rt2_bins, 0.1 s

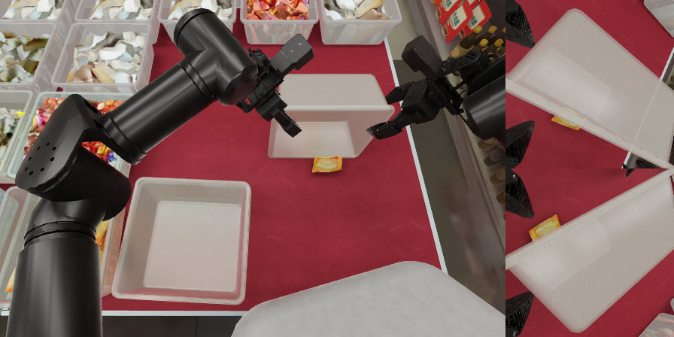R 576 -243 232, 27 42 -87, 86 -52 2, 92. L 580 -24 233, 26 -43 -86, -86 -51 0, 92. Camera 152 62 855, 41 0 -91, 0 -100 0

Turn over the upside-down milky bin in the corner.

0 139 127 126 128 128 128 0 139 129 125 128 128 128 0
